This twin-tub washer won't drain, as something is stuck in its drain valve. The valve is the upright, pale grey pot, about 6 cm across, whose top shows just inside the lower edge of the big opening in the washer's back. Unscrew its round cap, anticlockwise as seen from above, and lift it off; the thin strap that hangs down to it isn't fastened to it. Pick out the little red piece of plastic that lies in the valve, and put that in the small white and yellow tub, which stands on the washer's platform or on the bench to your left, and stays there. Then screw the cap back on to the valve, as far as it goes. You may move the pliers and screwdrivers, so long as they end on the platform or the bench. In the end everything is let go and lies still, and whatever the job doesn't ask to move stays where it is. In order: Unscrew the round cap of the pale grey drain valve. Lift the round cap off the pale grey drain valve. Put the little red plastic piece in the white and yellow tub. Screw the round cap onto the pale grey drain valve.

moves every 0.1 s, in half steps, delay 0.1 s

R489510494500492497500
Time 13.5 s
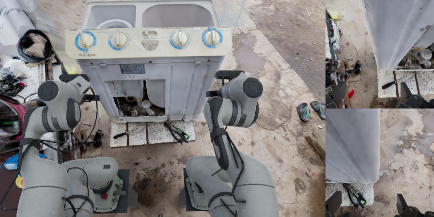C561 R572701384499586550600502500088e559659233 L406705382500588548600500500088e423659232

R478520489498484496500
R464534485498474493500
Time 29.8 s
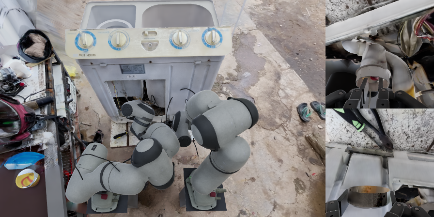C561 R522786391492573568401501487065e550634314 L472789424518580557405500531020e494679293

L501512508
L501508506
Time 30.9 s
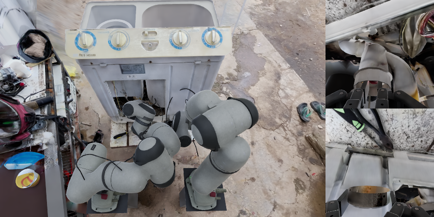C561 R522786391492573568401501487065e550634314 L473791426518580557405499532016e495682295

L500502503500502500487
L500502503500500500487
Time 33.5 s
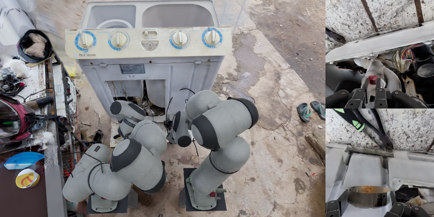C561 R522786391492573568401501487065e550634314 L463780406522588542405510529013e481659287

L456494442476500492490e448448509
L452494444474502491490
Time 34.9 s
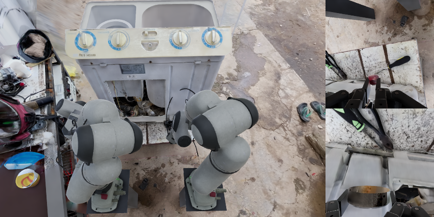C561 R522786391492573568401501487065e550634314 L414774371543590504410542514013e458641304

L419494445498496493490
L417494444499496494490
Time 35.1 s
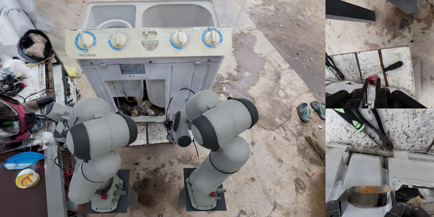C561 R522786391492573568401501487065e550634314 L405773365544590504411543511013e453640308

L416496445
L418496446500498497490
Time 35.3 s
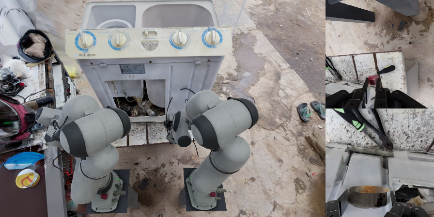C561 R522786391492573568401501487065e550634314 L396773360545589505411545510013e448638311

L416498445500496497490
L415498444501496498490
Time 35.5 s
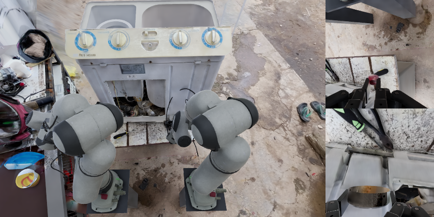C561 R522786391492573568401501487065e550634314 L387772354545589506411545508013e442636313

L416500442502498501490
L416502445503500502490
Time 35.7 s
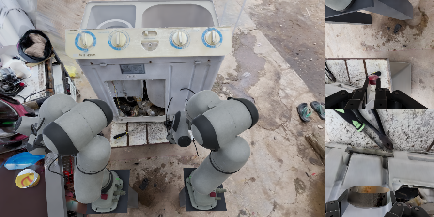C561 R522786391492573568401501487065e550634314 L378772348545589508411544507013e434635314

L417504444502500504490e422486477
L416506445504500505490
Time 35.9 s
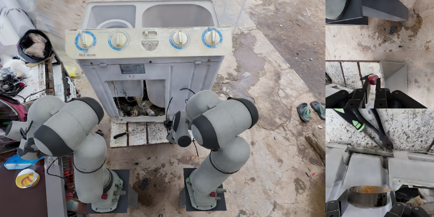C561 R522786391492573568401501487065e550634314 L369772343543590509410543507013e428634313

L416506445502500507490
L418508446502500507490
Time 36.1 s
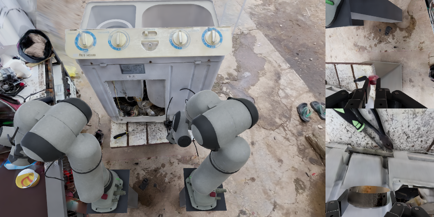C561 R522786391492573568401501487065e550634314 L361772339541591510409541507013e422632310

L419510448501502508490
L418512449501504508490
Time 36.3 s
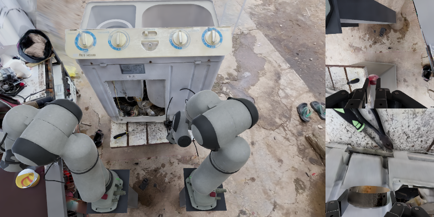C561 R522786391492573568401501487065e550634314 L352772333538592511408538506013e416632308

L418514449500504510490
L419516452500504510490
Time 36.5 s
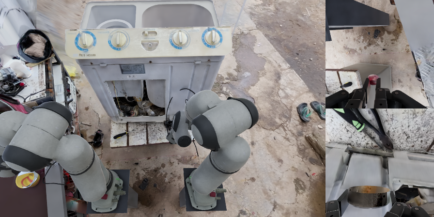C561 R522786391492573568401501487065e550634314 L341773326534594511406533508013e408632303

L421522456502504511490
L423526460500504513490
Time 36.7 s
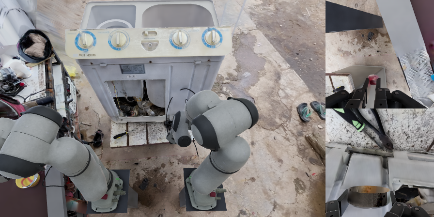C561 R522786391492573568401501487065e550634314 L332774321529595511405529509013e402633299

L424530461500506513490
L426532465499506512490
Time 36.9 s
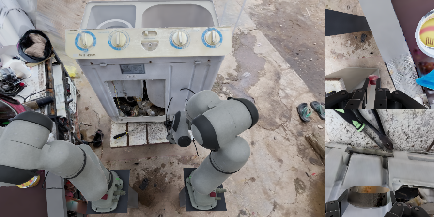C561 R522786391492573568401501487065e550634314 L323777317524596511403523510013e396634295

L428534469499506512490
L430536470498506513490
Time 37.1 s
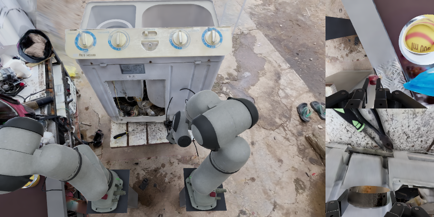C561 R522786391492573568401501487065e550634314 L315779313520597510402519512013e390636290

L436536475498504513490
L440536477498504513490e454524485
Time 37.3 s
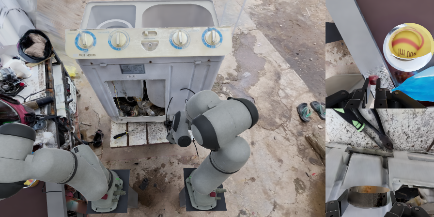C561 R522786391492573568401501487065e550634314 L309782311516598510402515513013e386638287

L444536481499506512490e456524489
L450536483497506510490
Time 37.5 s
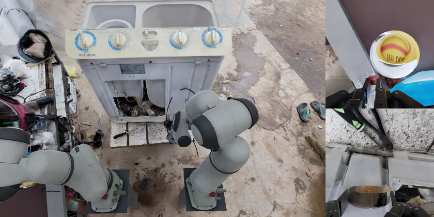C561 R522786391492573568401501487065e550634314 L301785308510599509401508514013e381641285

L459534485496506509490
L465532487497506508490
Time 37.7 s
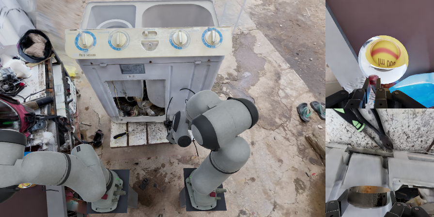C561 R522786391492573568401501487065e550634314 L295788306506600508401504516013e377643284

L484520498
L497510500
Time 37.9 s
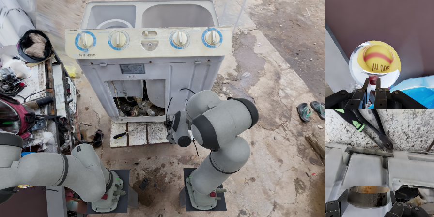C561 R522786391492573568401501487065e550634314 L292790305503600507402502518013e375645283

L506504502
L506504502
